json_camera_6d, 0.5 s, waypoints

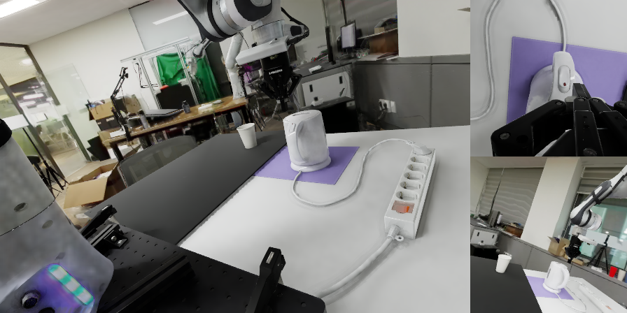R 145 -145 676, 28 90 34, -81 3 59, 0. Camera 382, -28 -90 -34
{"arm": {"position": [0.145, -0.145, 0.676], "rotation": [-0.523, 0.438, -0.731, -0.805, 0.028, 0.592], "gripper": 0.000}}

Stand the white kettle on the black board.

{"arm": {"position": [0.154, -0.123, 0.681], "rotation": [-0.449, 0.628, -0.636, -0.805, 0.025, 0.593], "gripper": 0.053}}
